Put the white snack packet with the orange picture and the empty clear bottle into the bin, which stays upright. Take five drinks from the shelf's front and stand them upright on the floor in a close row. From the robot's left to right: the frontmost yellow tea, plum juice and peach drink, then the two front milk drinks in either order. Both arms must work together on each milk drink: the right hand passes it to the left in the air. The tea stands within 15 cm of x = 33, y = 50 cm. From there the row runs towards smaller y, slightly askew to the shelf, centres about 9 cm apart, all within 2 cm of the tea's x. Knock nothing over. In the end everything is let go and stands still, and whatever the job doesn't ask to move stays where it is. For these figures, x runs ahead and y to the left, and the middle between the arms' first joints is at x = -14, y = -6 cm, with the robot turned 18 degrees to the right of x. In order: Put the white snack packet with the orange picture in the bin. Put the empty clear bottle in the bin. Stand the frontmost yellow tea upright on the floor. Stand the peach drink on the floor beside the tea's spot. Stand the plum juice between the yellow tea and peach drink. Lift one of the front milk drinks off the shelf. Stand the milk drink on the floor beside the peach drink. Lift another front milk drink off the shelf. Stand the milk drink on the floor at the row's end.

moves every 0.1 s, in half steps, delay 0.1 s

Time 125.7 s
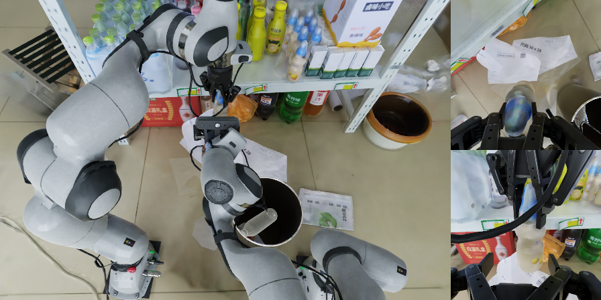C558 R495683393497539592600502503086e552656233 L498675404500600500585500447040e425620311

R648480479504508494500 L469506486500520500490
R678488511502510494500 L454510477500530500490
R696494538500512494500 L432514463502542500490
R699500552500512496500 L417516452502550500490
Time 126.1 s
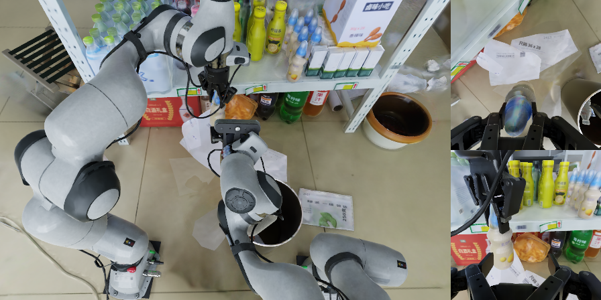C558 R513677389500537593600502499086e561658225 L494676404499600499577500437040e424620309

R689508574500516496500 L400524443502558498490
R676518591498518496500 L386532438502562498490
R658528618494522496500 L368552438502564498490
R644534639492524495500 L358568442502566498490
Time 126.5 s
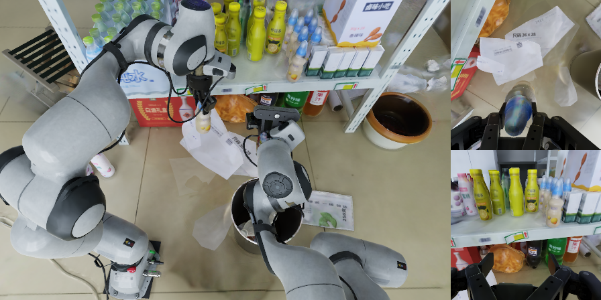C558 R541673400509534594599502489086e560654230 L480679400499600499554500416040e418619300

R621536653492524495500 L347586449502562498490
R599538661490522497500 L341598454504560498490
R561536653490514497500 L336606460506556500490
R534534639492510499500 L336608464508556503490
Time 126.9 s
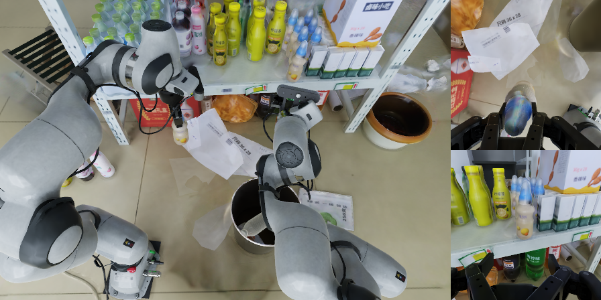C558 R563675420524534591597500474086e548646249 L458691395502600498524497403040e409621287

R506530607494502502500 L340608466508554505490
R490528580494500502500 L344606471508552505490e457530429
R481524545496496502500 L349608477506552504490e466526443
R480522521496496502500 L351610485506550504490
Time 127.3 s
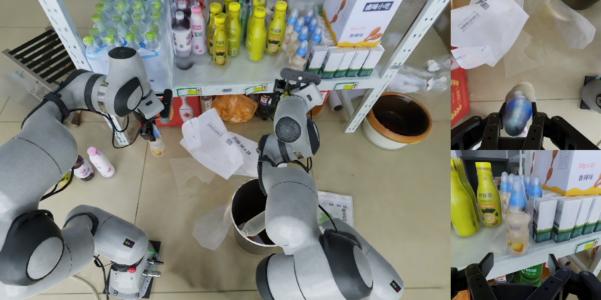C558 R568677436528535589595499470086e542642268 L434708392502600498496498400040e402624279

R481520507 L352614495506546504490
R486522503 L353618504506544504490
R486522503 L367618510506538506490
R486522501 L376618519503534508490
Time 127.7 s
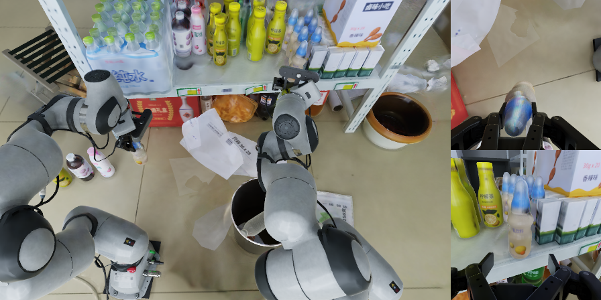C558 R567677438528535589596499471086e542641270 L413726392504600500472501404040e398625278

R490520501 L398606527501528510490
R494516502 L411596532499524510490
R498510502 L432574529497518512490
R500504500 L444556524497512512490
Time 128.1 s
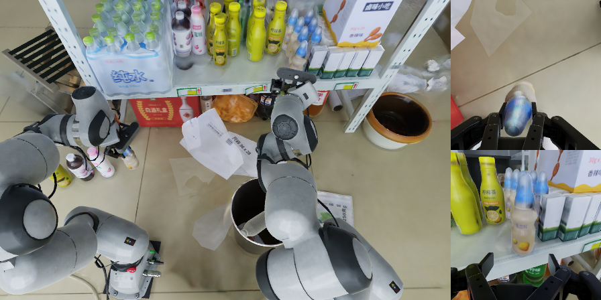C558 R565679438527537589596499471086e542641271 L400742395505600502459504409040e398623285

L463532517497508512490
L475512514497506510490
L483498511499504508490
L485494509499504508490
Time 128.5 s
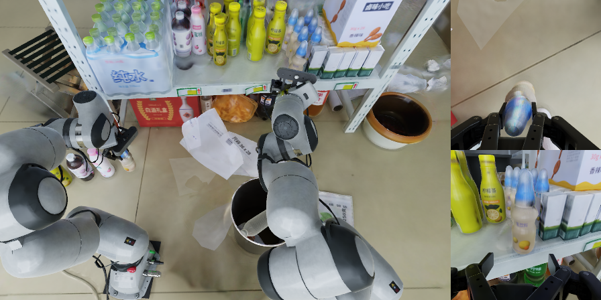C558 R565680438526537589596500472086e543640271 L396748396503600501456502410040e400622293

L487494509500502506490
L487494507500502506490
L490496505500502506490
L492498503
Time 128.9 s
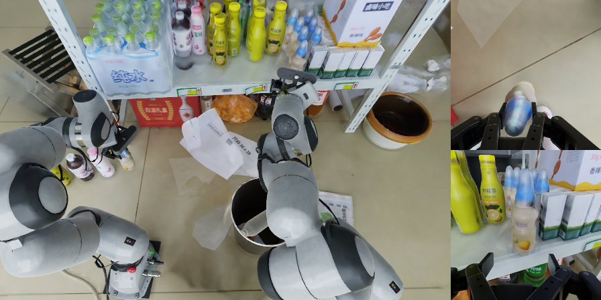C558 R565680438526537589596500472086e543640271 L395748397502600501455502411040e400621293

L496500500
hold
hold
hold
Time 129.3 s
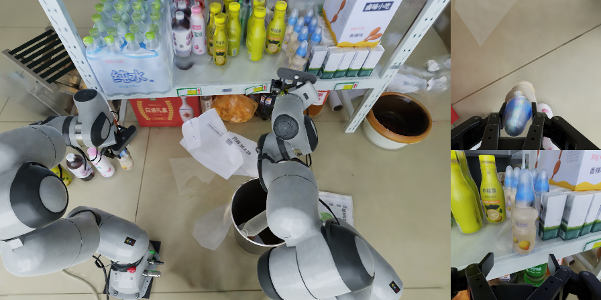C558 R565680438526537589596500472086e543640271 L394747398501600501454501411040e400621293

L494508500
L488514503
L477528508
L467540514
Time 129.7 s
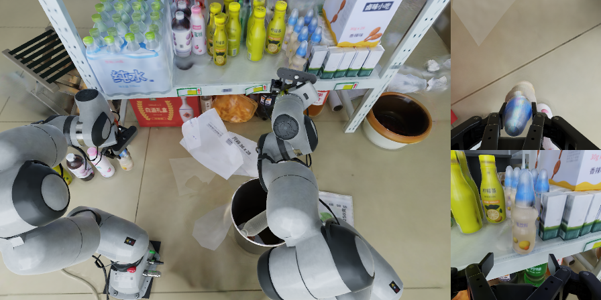C558 R565680438526537589596500472086e543640271 L394748397500600500454500411040e400621295

L465546516
L469546514
L483540511
L495532510
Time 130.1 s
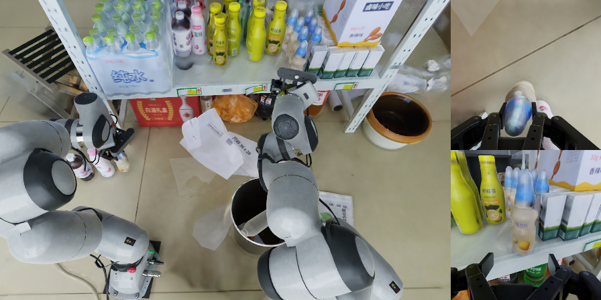C558 R565680438526537589596500472086e543640271 L389754398498600500455499411040e402620301

L503526508502500494490
L507522509503500492490
L508514507503500492490
L506508506503500492490
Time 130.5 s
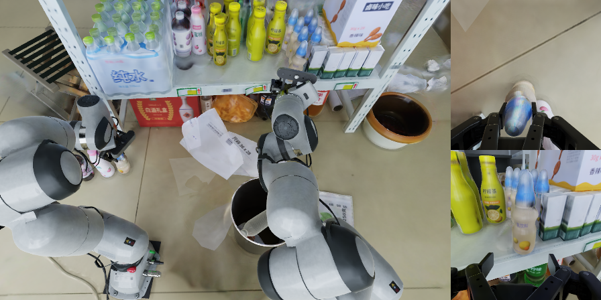C558 R565679438526537589596500472086e543640271 L388758399497600499455497411040e403620305

L506504506505500492490
L508502507505500492490
L508502505505500492490
R504502500 L508502505505500492490
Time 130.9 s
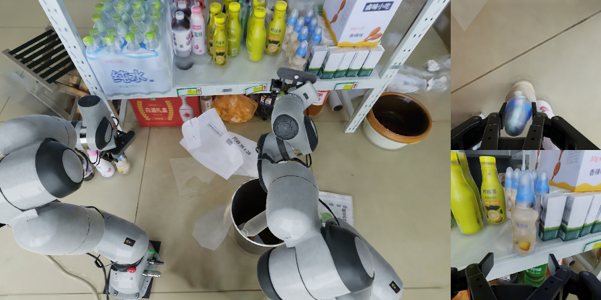C558 R565679438526537589596500472086e543640271 L388758399497600499455497411040e404620306

R504504500 L506504502505500492490
R504504500 L506504500
L504504498
L506504496
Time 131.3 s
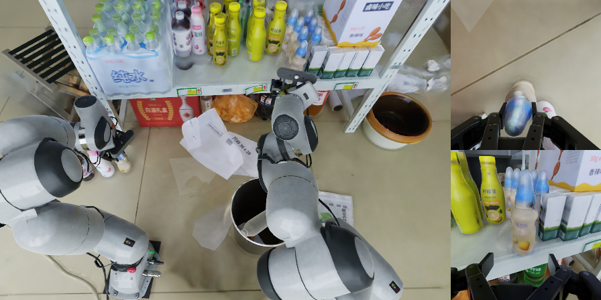C558 R565679438526537589596500472086e543640271 L388758400500600501454500411040e403620306

L504502496
L504500496
hold
hold
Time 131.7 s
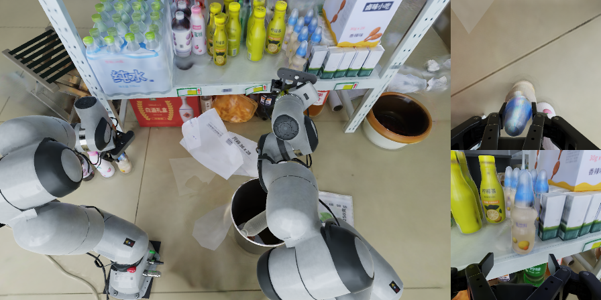C558 R565680438526537589596499472086e543640271 L389759400500600501454501411040e403620306

hold
hold
R503502512 L500498500500500500525
R506502523 L500498500500500500525
R513506543 L500498500500500500525
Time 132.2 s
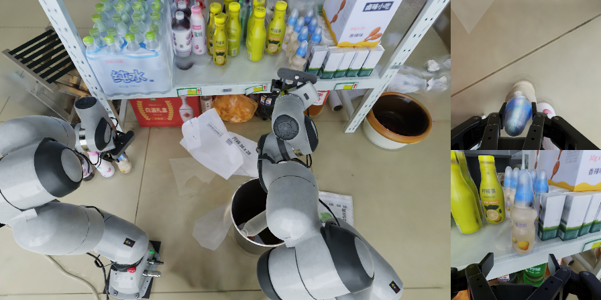C558 R566680438527537589596499471086e542640272 L389759400500600501454501411043e403620306

R514508563 L500500500500500500519
R512508583 L500486500500500500506
R509508595 L500470498
R505506597499494508500 L500440498
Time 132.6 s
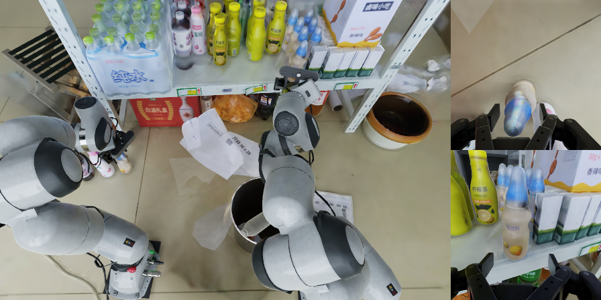C558 R571682443530536588595496469086e540641278 L389759400500600501454501411065e403620306

R499504594501494510500 L500414496
R492498580501492512500 L496384494
R487492565501492512500 L491364491
R481488547501492512500 L487366487500496504500
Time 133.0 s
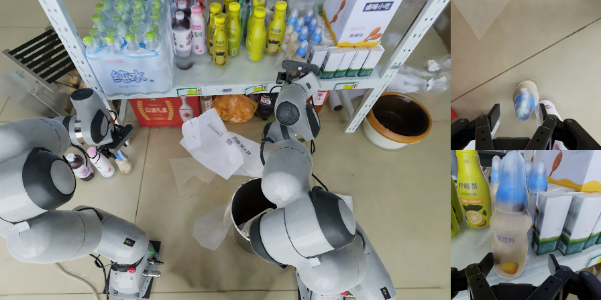C558 R574684454532536588595494468086e540641290 L391748401503600500453502412065e401621299

R478486530503492512500 L483376487500496506500
R476484522503492512500 L481406487499496508500
R477484518503494512500 L479432486499496510500
R477486518503494512500 L479464488497496510500
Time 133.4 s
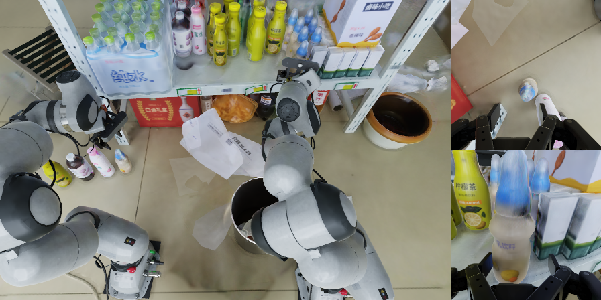C558 R575685456531537588595495469086e541640293 L391731401505600502453504412065e398623288

R477486518503494512500 L479482488497496510500
R481488517501494510500 L479494488495496512500
R489492513501496508500 L479496488495496512500
R495496508500498506500 L479496488495496512500
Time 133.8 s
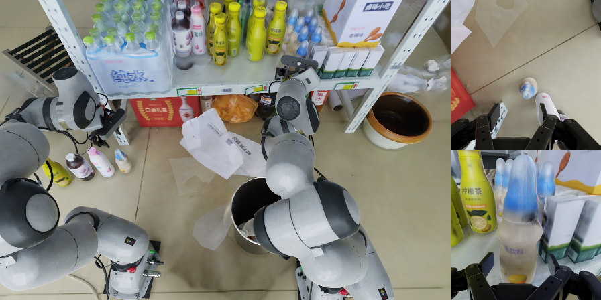C558 R572683458528537589596498471086e542639294 L391728401505600502453504412065e398623286

L479496490497496510500
L482494493497496508500
L488496495498498506500
L494496498
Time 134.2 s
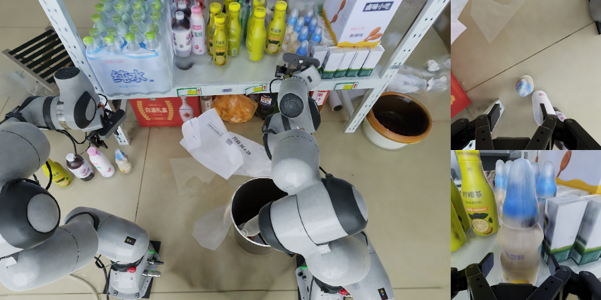C558 R572683459526538589596501472086e545637295 L389728400501600501454501411065e398623286

hold
R502500496
R504498496
R504498496
R504498496
R504498496
R504498496
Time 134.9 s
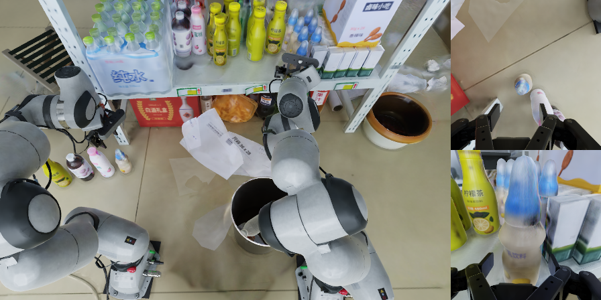C558 R571683459526538589596501472086e545637295 L389727400500600500455500411065e398623286

R504498496
R504498496
R504498496
R504498496
R504500496
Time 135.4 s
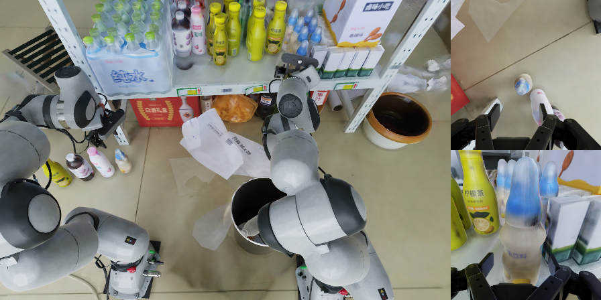C558 R571683459526537589596500472086e544638295 L389727400500600500455500411065e398623286

R504502496
R502504498
R502504498
hold
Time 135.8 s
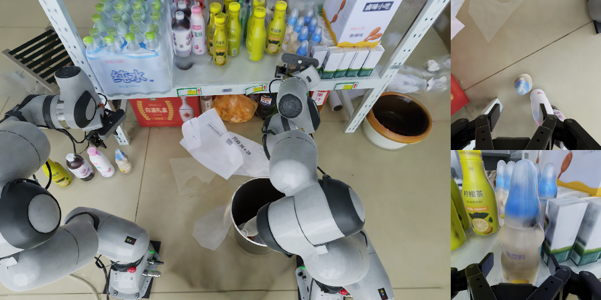C558 R572683459527537589596499472086e544638295 L389727400500600500455500411065e398623286

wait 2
R498502500500500502460
R498502500500500502460
R498500500500500502460
R498500500500500502460
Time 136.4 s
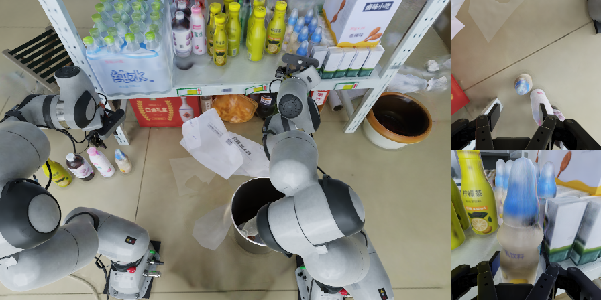C558 R572683459527537589596499471061e544638295 L389727400500600500455500411065e398623286

R498500500500500502460
R498500500500500500460
R498486496500500500460 L506488496500496500500
R499472492 L515474493500494500500
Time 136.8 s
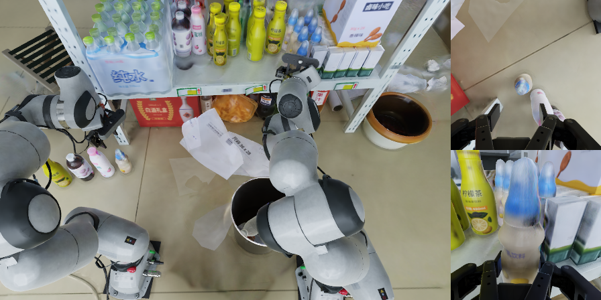C558 R572683459527537589596499471055e544638294 L389727400500600500455500411065e398623285

R500464466 L531444486502488500500
R502458442 L545414481502482498500
R501468402 L566376471504476498500
R501482372 L579350462504470496500
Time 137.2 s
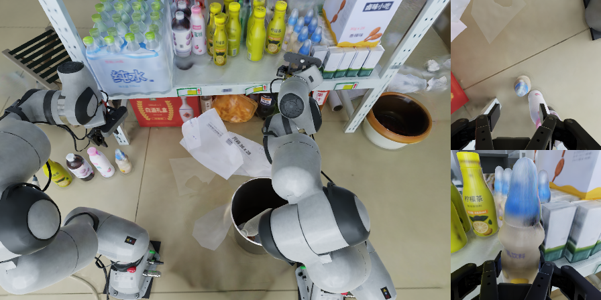C558 R572679454527538589595501470055e545637288 L392721398498600498459497409065e399624283

R468500359500492496490 L593332457506466494500
R438510355502490494490 L600326453506462494500
R392520378503486492490 L605328457506458494500
R363524398503484490490 L609334462504456494500
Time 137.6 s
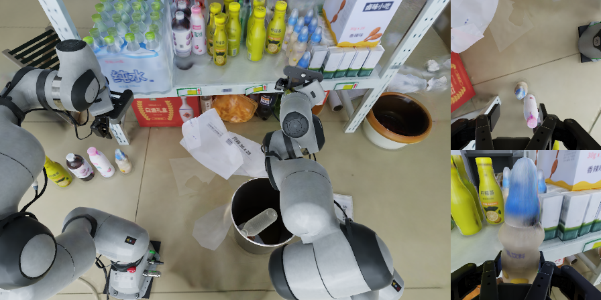C558 R565679435521539590597503475055e548636269 L405697392497600499475499403065e399626274

R345526419503484490490 L618342472502452494500
R337528430505484492490 L626348481500448494500
R334534440503484492490 L637358494500442494500
R332536444503484492490 L646364506498438494500
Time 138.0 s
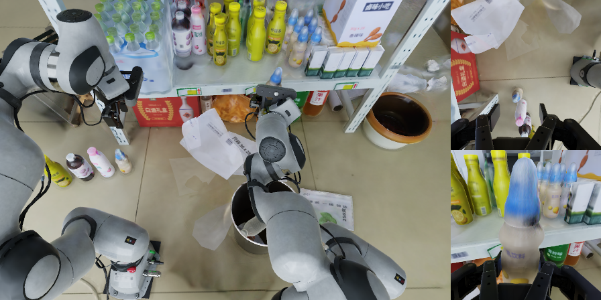C558 R540683422512538592599502486055e547644253 L422673386498600502500502400065e402627271

R331532450502484494490 L655380525496434496500
R333526454502484494490 L662392540494430496500
R352520463502486494490 L665412554492428495500
R372518471502486496490 L666424562492428495500
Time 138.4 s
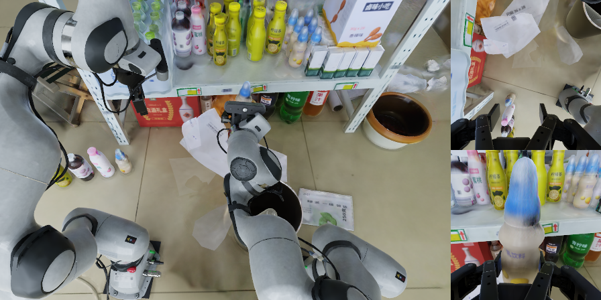C558 R515689412504538592600502495055e545651246 L444654385498600504534505406065e409624278

R405512481502490496490 L671442570492428493500
R429508489502492496490 L675454575492430493500
R458504497 L677476575493438491500
R476500504 L679494573493444491500
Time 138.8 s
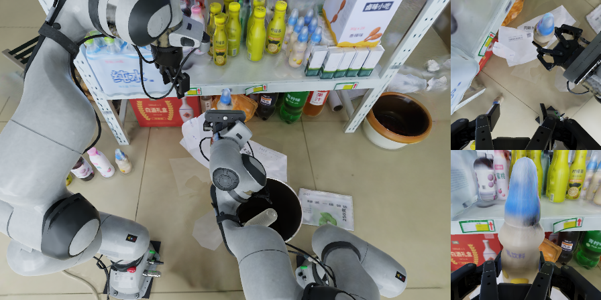C558 R501691408499538593600501500055e543654244 L468646392496600504566505425065e418620294

R485498507 L660508566493456491500
R489498507 L638516558492466493500
R489498507 L603516547494478496500
R489498507 L575510540496484498500
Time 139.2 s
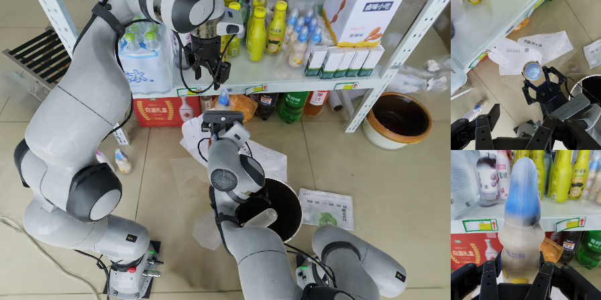C558 R500691407499538593600501501055e543655244 L491647399498600501582502443065e426620311

R489498509 L544504527498490498500
R493496510 L525498518
R497496510 L513496513
R500496506 L509496511
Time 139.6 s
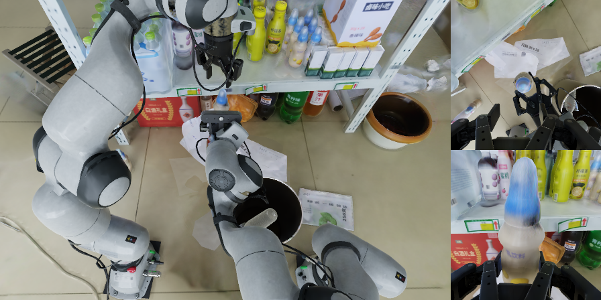C558 R498692408499537593600501501055e542655244 L497649402499600500585501447065e429622318

L509498511
L509502509
L509504509
L508504507
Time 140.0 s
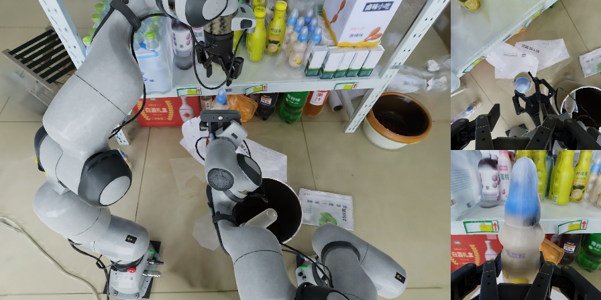C558 R498691408499536593600499501055e541656244 L497648403499600500585501447065e429622319

L504502502
hold
hold
L496498498
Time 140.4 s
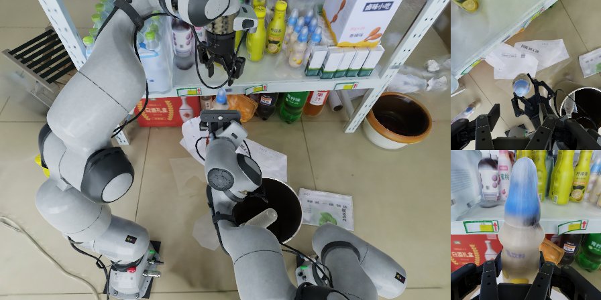C558 R498691409499536593600499501055e541656244 L498649404499600500585500447065e430622321

L496498498
L496500498
L496500498
L496500498
L496500498
L496500498
L496500498
L496500498
L496500498
L496500498
L496500498
L496500498
L496502498
L498502498
L498504500
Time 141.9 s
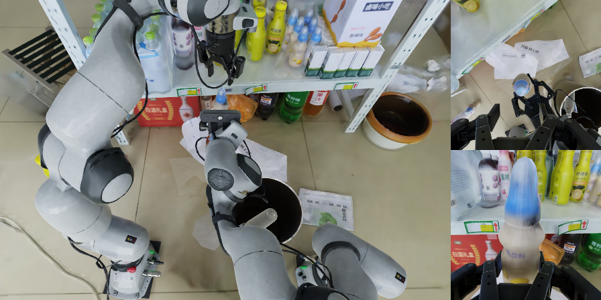C558 R498691408499536593600499501055e541656244 L498648403499600500585500447065e430622320

hold
L500512502
L502520504
L503538508
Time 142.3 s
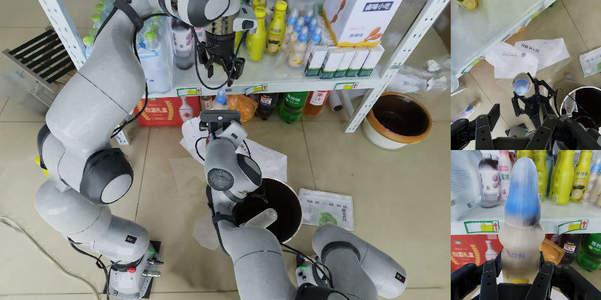C558 R498691408499536593600499501055e541656244 L498649403499600499585501447065e429622320

L505552512
L505568510
L503578508
L502578504
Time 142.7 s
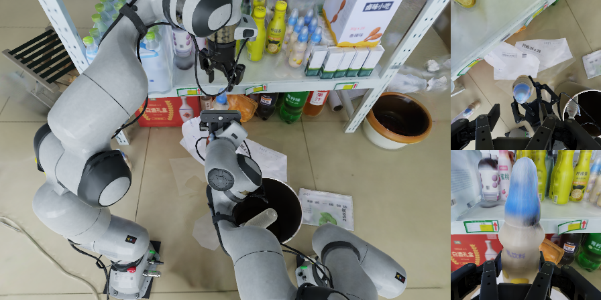C558 R498691408499536593600499501055e541656244 L499657405498600500585502448065e429622318

L502576500
L502568496500504494500
L502560494500504494500
L505546492498504494500
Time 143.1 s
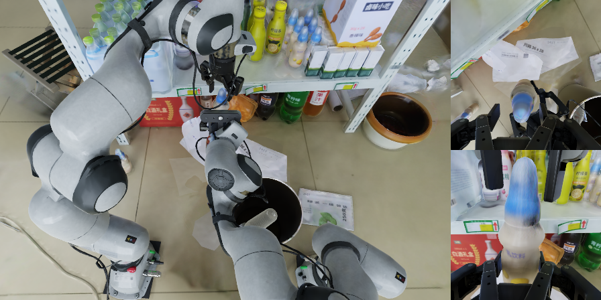C558 R498691408499537593600499501055e541656244 L498669406496600500585504448065e428621315

L507534492499502492500
L508518495499502492500
L512506497499502490500
L512496497499504490500
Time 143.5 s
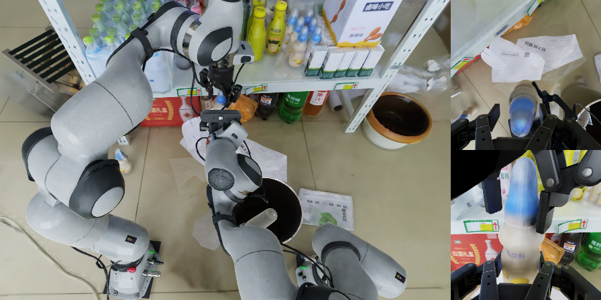C558 R498691408499537593600500501055e541656244 L497675405495600501585505448065e427621312

L514492497499504490500
L516492497499504490500
L516494497497502490500
L512496497497502492500
